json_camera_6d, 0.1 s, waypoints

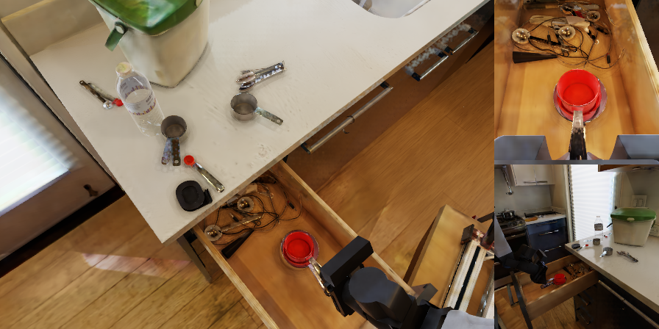R 170 244 659, -43 -17 88, 79 -54 29, 18. Camera 615, 1 -45 -89
{"arm": {"position": [0.170, 0.244, 0.659], "rotation": [-0.426, -0.826, -0.370, 0.794, -0.537, 0.285], "gripper": 0.018}}

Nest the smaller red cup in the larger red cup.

{"arm": {"position": [0.176, 0.256, 0.671], "rotation": [-0.439, -0.831, -0.341, 0.793, -0.537, 0.288], "gripper": 0.000}}
